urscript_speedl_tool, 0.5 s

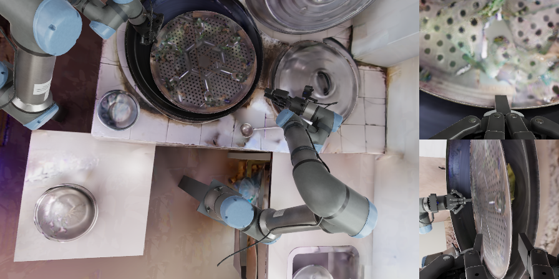R 584 1102 250, -75 48 46, 42 88 -23, 41. L 116 1255 485, 45 88 -16, -33 0 -94, 0. Camera 1551, 28 96 4, 96 -28 0

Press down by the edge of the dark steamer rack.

speedl(in_tool([0.000, 0.000, 0.000, 0.00, 0.00, 0.00]), a=5) # right
rq_move(136) # right
speedl(in_tool([0.005, 0.001, 0.011, 0.00, 0.00, 0.00]), a=5) # left
rq_move(255) # left
